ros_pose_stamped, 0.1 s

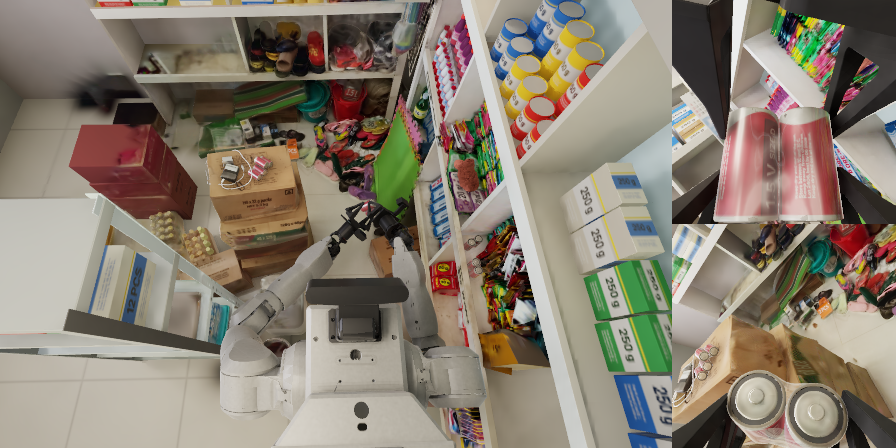R 603 -141 150, 85 32 -42, -9 -69 -72, 66. L 605 -111 122, 61 -71 35, -34 -64 -69, 67. Camera 16 44 1358, 39 -2 -92, -3 -100 1
right_pose: {position: {x: 0.6035, y: -0.1413, z: 0.1504}, orientation: {x: -0.810, y: 0.229, z: -0.435, w: 0.321}}
right_gripper: {position: 0.0657}
left_pose: {position: {x: 0.6051, y: -0.1110, z: 0.1220}, orientation: {x: 0.378, y: -0.426, z: 0.822, w: 0.009}}
left_gripper: {position: 0.0669}

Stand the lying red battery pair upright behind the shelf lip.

right_pose: {position: {x: 0.6036, y: -0.1399, z: 0.1495}, orientation: {x: -0.809, y: 0.231, z: -0.434, w: 0.324}}
right_gripper: {position: 0.0529}
left_pose: {position: {x: 0.6053, y: -0.1108, z: 0.1215}, orientation: {x: 0.378, y: -0.425, z: 0.822, w: 0.007}}
left_gripper: {position: 0.0525}
